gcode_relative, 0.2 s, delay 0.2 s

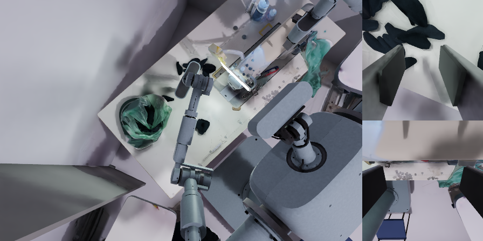R 313 -418 313, 0 -1 -100, -2 -100 1, 88. L 530 -50 78, 23 -18 -96, -30 92 -25, 40. Camera 257 237 1312, 12 -12 -99, -69 -73 0

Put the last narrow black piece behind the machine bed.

T2 G91 G1 X2.3 Y30.9 Z-17.5 A2.1 B5.1 C11.3 S38.7
